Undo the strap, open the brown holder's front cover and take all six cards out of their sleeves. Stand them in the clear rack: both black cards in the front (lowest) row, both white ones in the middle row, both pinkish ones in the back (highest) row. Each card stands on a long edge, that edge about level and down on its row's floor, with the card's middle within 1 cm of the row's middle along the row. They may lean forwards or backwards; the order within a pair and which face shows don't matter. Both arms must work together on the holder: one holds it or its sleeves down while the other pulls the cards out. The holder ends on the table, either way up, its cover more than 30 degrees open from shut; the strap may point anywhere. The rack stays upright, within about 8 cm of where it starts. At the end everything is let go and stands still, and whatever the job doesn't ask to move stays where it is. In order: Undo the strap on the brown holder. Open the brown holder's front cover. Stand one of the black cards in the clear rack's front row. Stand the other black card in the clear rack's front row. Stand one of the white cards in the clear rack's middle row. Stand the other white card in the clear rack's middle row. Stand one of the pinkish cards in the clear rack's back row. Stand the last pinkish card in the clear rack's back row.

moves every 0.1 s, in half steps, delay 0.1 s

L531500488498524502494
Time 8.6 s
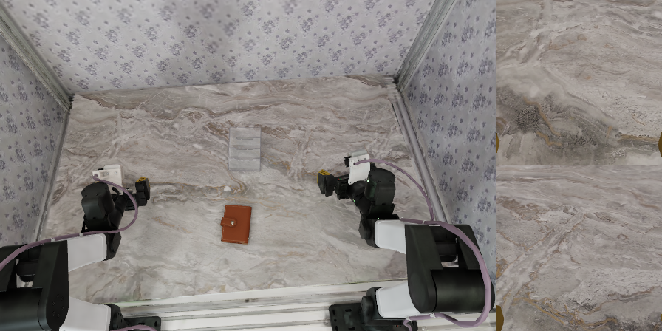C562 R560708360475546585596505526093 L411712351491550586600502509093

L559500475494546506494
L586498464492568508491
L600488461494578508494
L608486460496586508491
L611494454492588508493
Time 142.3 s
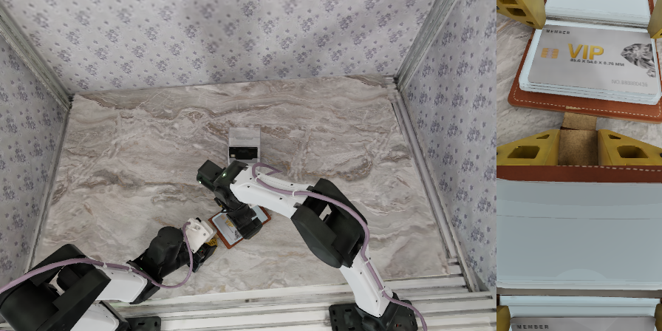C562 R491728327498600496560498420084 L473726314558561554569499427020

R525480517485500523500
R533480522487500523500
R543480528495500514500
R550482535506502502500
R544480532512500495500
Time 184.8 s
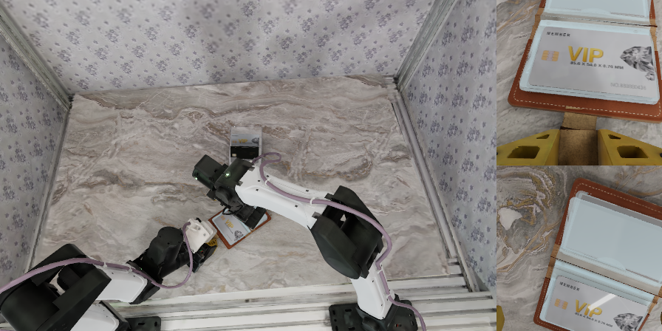C562 R490715332497599514578511439092 L473726314558561554568500427020

R512540463472532491500
R512542461472532491500
R514542459473530489500
R512542461473530489500
R516540463473526489500
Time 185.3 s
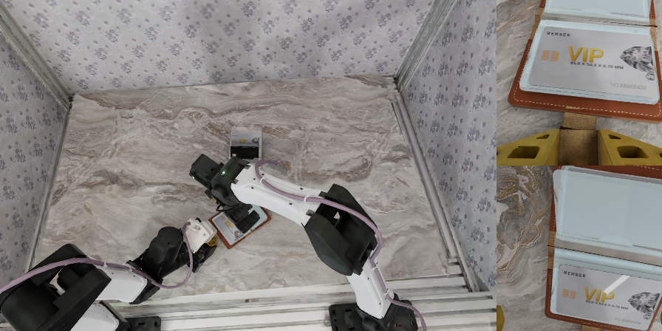C562 R487717330493599508567510427092 L473726314558561554568500427020

R522536463477518485500
R526534465479510483500
R530532470481506483500
R532534470483504481500
R532534470483504481500
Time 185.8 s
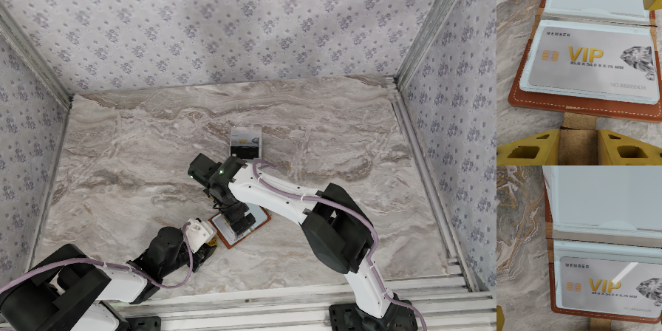C562 R485718329492600504561508421092 L473726314558561554568500427020

R530530472485502483500
R523518477489502487500
R517506485492500492500
R511502491496500496500
R506502494
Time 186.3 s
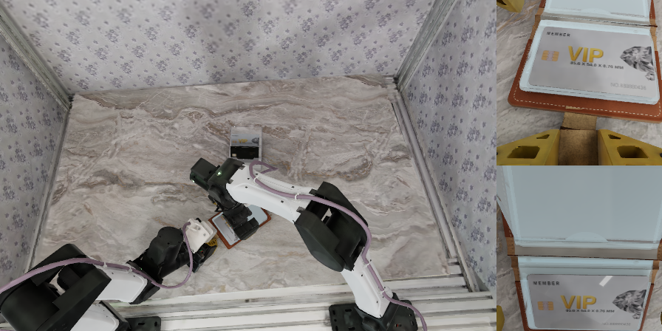C562 R489722326499600498560499420092 L473726314558561554568500427020

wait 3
R508510502
R516518505500502500500
R518522507
R511520515
R497516520506502506500
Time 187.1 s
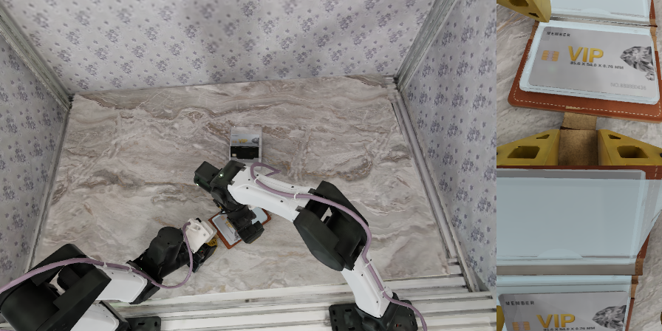C562 R493724324502600494559494420092 L473726314558561554568500427020

R489514519508500508500
R485518517508500508500
R487522515506500506500
R487516515506500506500
R489514515506500506500
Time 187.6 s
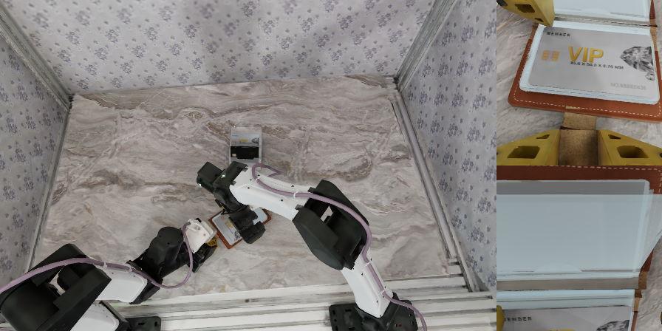C562 R493726325502600495559495419092 L473726314558561554568500427020

R489510513506500506500
R489508513506500506500
R491508514506500506500
R491508514506500506500
R491508514506500506500
R491506512504500504500
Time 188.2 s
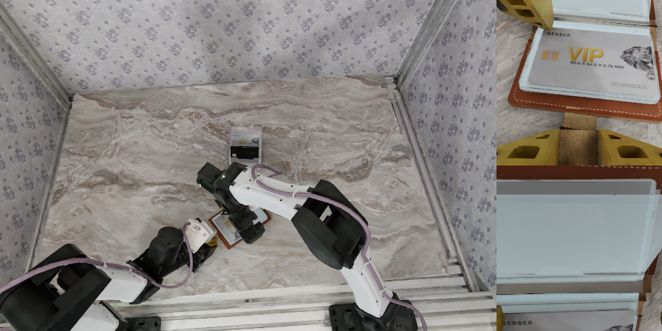C562 R493727325501600495559495419092 L473726314558561554568500427020

R493506510
R493506510
R493506510
R493504510
R496504508
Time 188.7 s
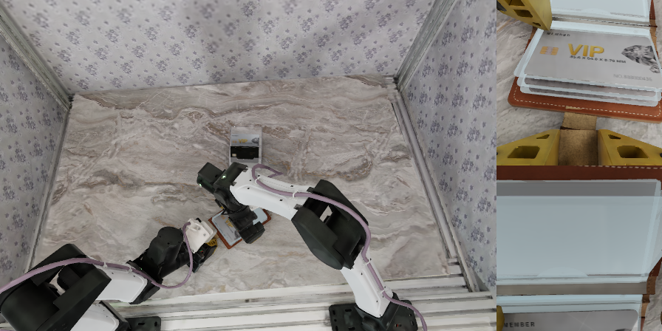C562 R492728326499600497558498419092 L473726314558561554568500427020

hold
R504498494
R504494494
R504496494
R504496494
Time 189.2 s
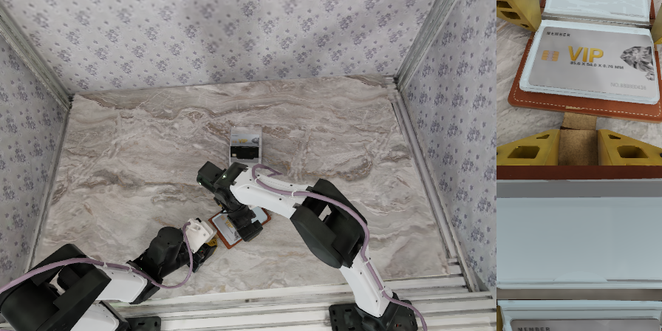C562 R491729327498600498558499419092 L473726314558561554568500427020

R504496494
R504496494
R504496494
R504496494
R506494496
R504492496
R502494498
R500494500
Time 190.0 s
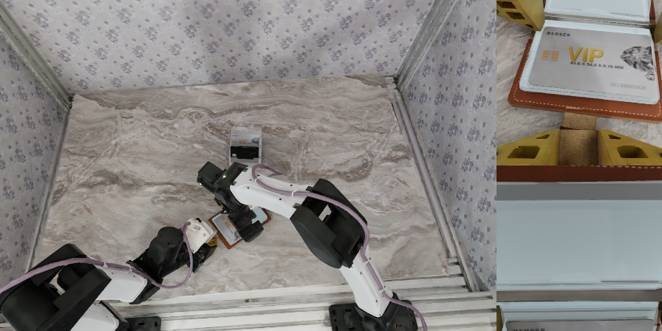C562 R492729327499600497558498419092 L473726314558561554568500427020

R502494500
R502494500
R500494500
R500494500
R500494500
R500494502
R500494502
R500494502
R498494500
R498496500
R498496502
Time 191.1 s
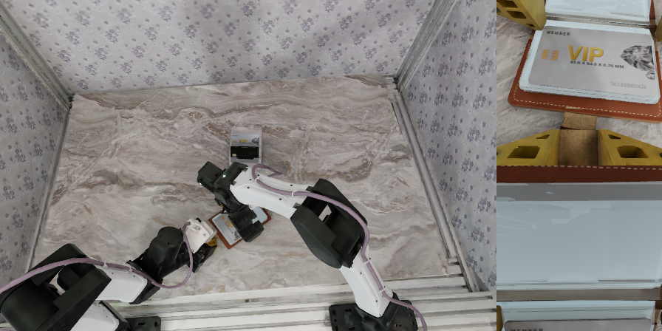C562 R492728327500600496558497419092 L473726314558561554568500427020

R500496502
hold
hold
hold
R498498502
R498500502
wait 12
R498500502502500502494
R498500502502500502494
R500500502500500500488
R500500500500500500488
R500500500500500500489
R500500498500500500492
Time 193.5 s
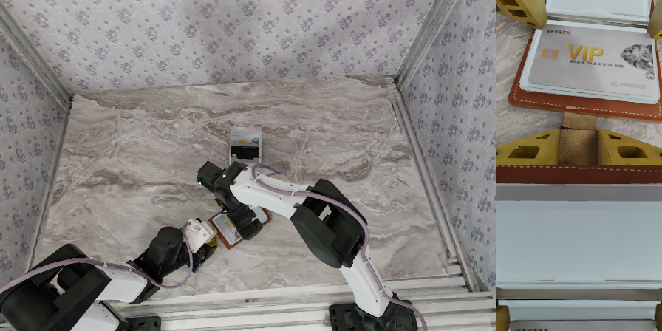C562 R492728327499600497558498419084 L473726313558561554568500427020

R500500498500500500494
R500500498500500500494
R500500498500500500504
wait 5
R504494500498500502500
R506486500
R510482505491500510500
R514478505487500517500
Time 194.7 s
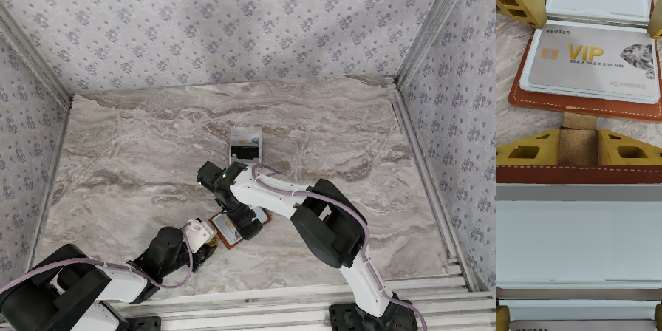C562 R492728327499600497558498419084 L473726313558561554568500427020

R520478509483498521500
R521484511483498523500
R521494511485498519500
R523498513489498515500
R529502518496498506500
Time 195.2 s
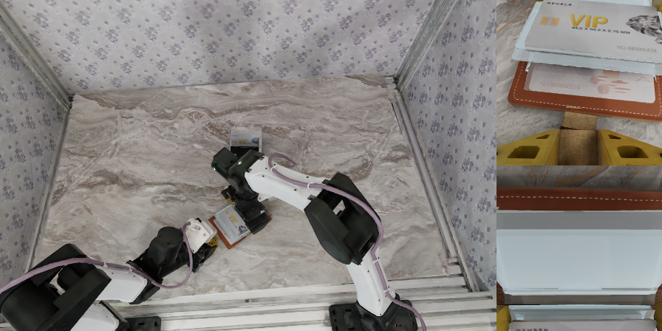C562 R494725329486598487558498419084 L473726314558561554568499427020

R537506522502498498500
R535506522504498494500
R535506520506498492500 L498504498
R535506520507498490500 L498504498
R533506520507498490500 L498504498
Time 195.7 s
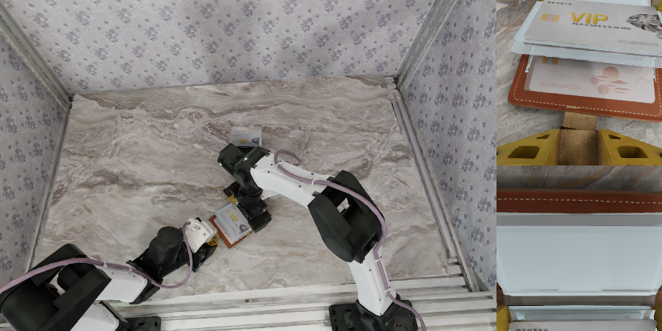C562 R495724329482597485558498419084 L473726314559560554568499427020

R533506520507498490500 L498504498
R533506520507498490500 L498504498
R533506518507498490500 L496506498
R529508516507498490500 L494508494
R525508513507500490500 L492512492
R523508511507500490500 L492512492
R523508513505500490500 L490512491
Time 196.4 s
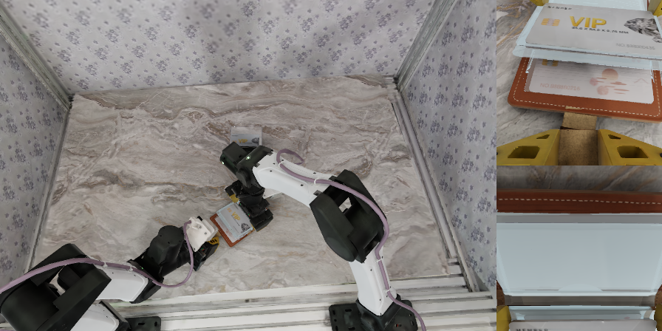C562 R496724330482597485559499419084 L474725314560559555568499427020

R523506513505500490500 L490512491
R523506513505500490500 L492512492
R523506513505500490500 L492512492
R523506513505500490500 L492512492
R523506513505500490500 L490512491
R523506513505500490500 L490512491
R523506513507500490500 L492512492
R523506513507500490500 L492512492
R516506507504500492500 L490512491
R506504502502500494500 L490512491
R500504496502500492500 L490512491
R492504492504500492500 L492512492
R487504487509500486500 L492512492
R479506483511500481500 L492512492
R477508483515502477500 L492510492
R477510485515502475500 L494508496
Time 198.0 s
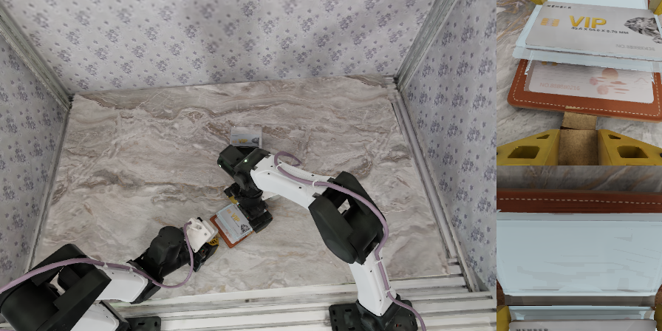C562 R495724329485598488559499419084 L474726314559560554568500426020

R479516485513502477500
R479522485511502479500
R477530485507502484500
R475534483503502488500 L502496502
R475532483498502494500
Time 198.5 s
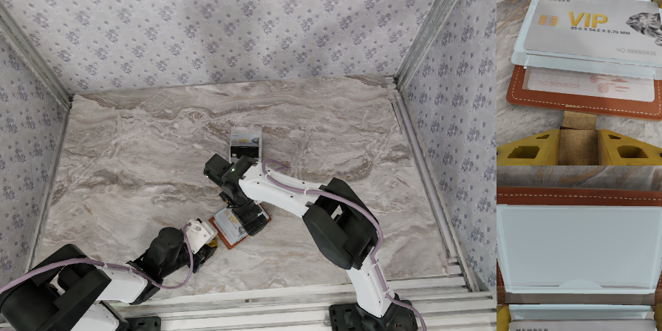C562 R494724329497600499559501419084 L473726313558561554568500426020

R477528485496502496500
R477526483496502498500
R477526483496502498500
R477526483494502498500
R477526483494502498500
R477522483
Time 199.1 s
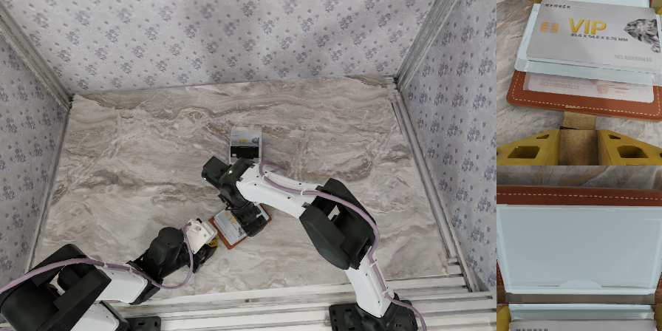C562 R494725329499600499559500419084 L473726313558561554568500427020

R481514485494504502500
R487510489496504502500
R492504494
R494502496
R494500496
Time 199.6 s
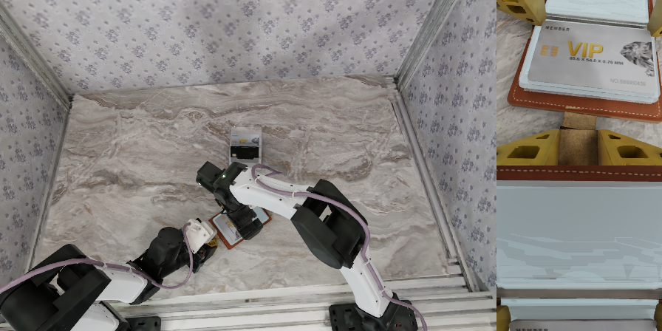C562 R492728327501600499559499419084 L473726313558561553568499427020

R496500496
R496500496
R496500498
hold
hold
